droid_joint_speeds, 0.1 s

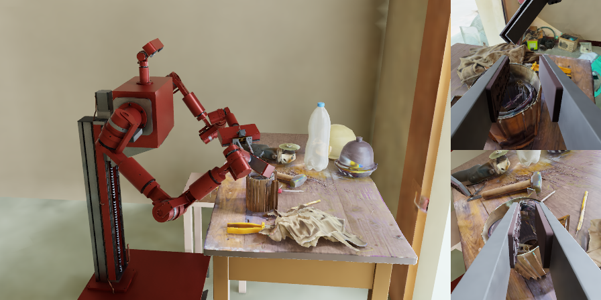R joints 146 -67 -93 -76 78 97 -27, 497 -207 198, 32 82 -48, 83 -48 -27, 12. L joints -126 -96 158 -103 -16 50 -15, 439 -118 209, 37 -87 -32, -93 -37 -5, 25. Camera 529 -1772 832, -10 93 -34, 99 11 0

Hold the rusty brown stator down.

[0.14, -0.13, -0.11, -0.66, -0.70, 0.24, 1.64, 0.64, 1.14, -0.34, 0.01, -0.04, 1.48, -0.15, -0.11, 0.90]
